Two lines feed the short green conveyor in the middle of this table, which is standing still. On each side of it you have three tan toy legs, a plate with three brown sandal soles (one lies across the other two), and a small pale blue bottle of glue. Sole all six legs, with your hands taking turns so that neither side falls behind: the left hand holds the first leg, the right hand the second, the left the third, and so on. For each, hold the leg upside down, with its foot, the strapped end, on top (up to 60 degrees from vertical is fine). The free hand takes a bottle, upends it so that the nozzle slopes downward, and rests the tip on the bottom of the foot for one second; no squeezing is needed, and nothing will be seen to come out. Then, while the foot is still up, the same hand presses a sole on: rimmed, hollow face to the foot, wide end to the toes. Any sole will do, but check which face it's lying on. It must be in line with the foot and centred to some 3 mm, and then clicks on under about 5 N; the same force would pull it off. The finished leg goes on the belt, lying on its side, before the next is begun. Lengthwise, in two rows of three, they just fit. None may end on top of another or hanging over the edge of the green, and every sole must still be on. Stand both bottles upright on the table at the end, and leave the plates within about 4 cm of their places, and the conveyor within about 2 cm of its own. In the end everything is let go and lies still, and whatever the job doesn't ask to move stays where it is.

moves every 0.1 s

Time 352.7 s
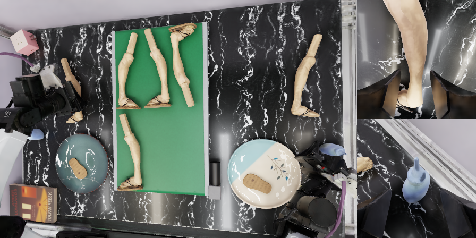C602 R570670226559528576579499439076 L370674264494593535598500517046

R512497510503504499500
R511497507502504500500
R509495506502504499500
R507493506503503499500
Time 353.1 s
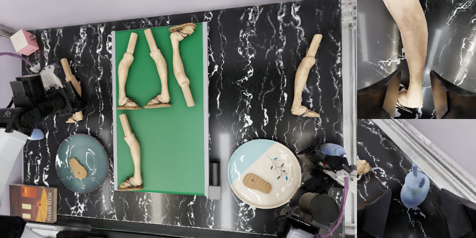C602 R572670227559528575579499438076 L370674264494593535598500517046

R506493505503503499500
R506494504502503499500
R506494504502503499500
R506495504502503500500
R504497502
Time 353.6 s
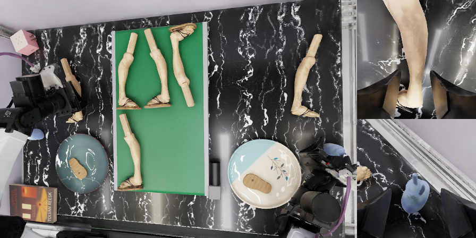C602 R573669229561526575578500437076 L370674264494593535598500517046

R502500500
R501502498
R500502498
R500502499
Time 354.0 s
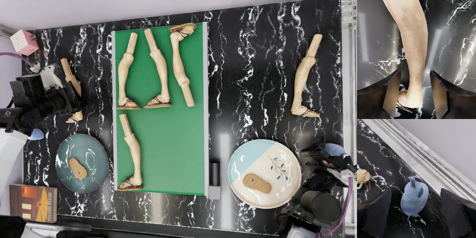C602 R573668229562525575577500436076 L370674264494593535598500517046

R499502499
R499502499
R499502499
hold
hold
